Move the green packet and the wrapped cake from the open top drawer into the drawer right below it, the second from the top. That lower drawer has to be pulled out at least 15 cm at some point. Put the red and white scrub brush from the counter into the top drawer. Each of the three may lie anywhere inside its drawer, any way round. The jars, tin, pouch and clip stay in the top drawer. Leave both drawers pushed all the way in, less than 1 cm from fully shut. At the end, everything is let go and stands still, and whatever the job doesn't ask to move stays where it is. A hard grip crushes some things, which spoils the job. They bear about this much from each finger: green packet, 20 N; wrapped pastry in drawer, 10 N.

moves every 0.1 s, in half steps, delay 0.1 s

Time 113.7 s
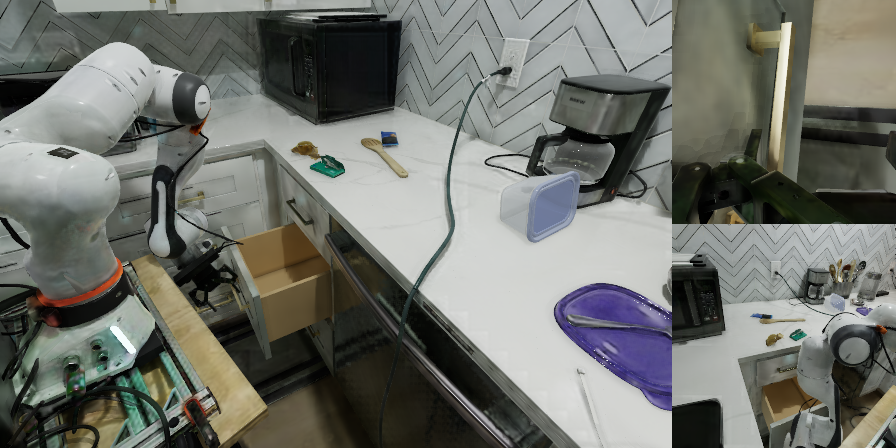C534 R416706440555581479424538448088e409540436

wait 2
R491476507
R483452513
R473410520498498504500
R464372522496494506500
R471336518495492510500
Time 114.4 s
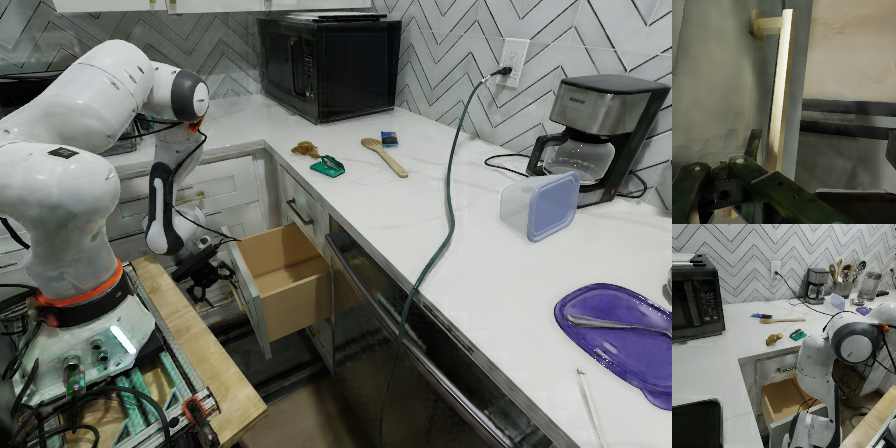C534 R412703444553582481424537447088e408537435

R486360505495494508500
R494350498495494508500
R506344494495494512500
R512332499495494516500
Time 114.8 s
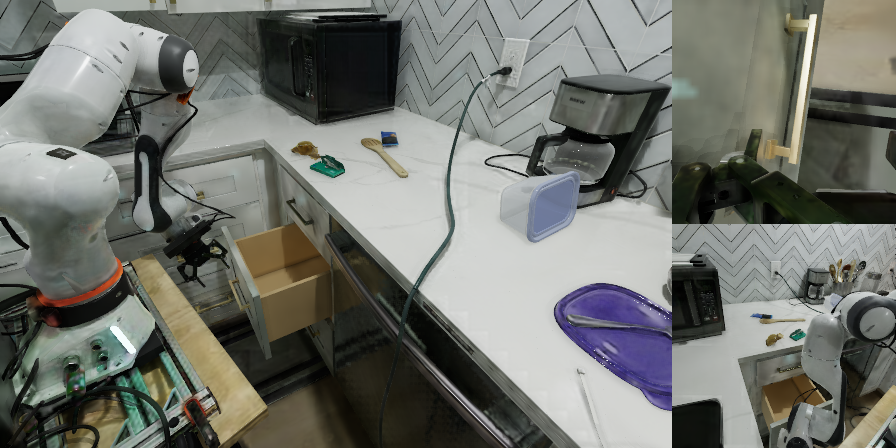C534 R408685449551584483425533443088e408520430

R529322510499494520500
R528362502501498516500
R540364505503498516500
R551366512503498516492
